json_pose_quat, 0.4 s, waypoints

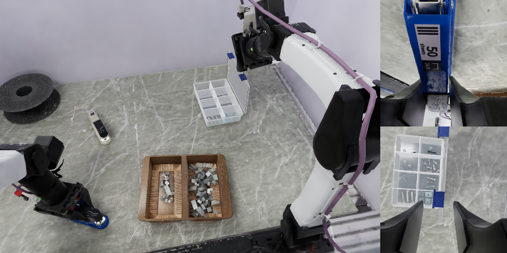R 461 -290 229, 76 4 -65, 13 -99 9, 40. L 161 211 37, -9 -16 -98, 90 -43 -2, 27. Camera -137 -12 711, 62 -11 -77, -18 -98 0
{"right": {"position": [0.461, -0.290, 0.229], "rotation": [0.013, 0.906, 0.078, 0.416], "gripper": 0.040}, "left": {"position": [0.161, 0.211, 0.037], "rotation": [0.043, 0.841, 0.533, -0.083], "gripper": 0.027}}

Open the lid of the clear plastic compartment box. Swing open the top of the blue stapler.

{"right": {"position": [0.442, -0.264, 0.222], "rotation": [-0.003, 0.901, 0.104, 0.421]}, "left": {"position": [0.163, 0.211, 0.037], "rotation": [0.046, 0.842, 0.532, -0.076], "gripper": 0.021}}
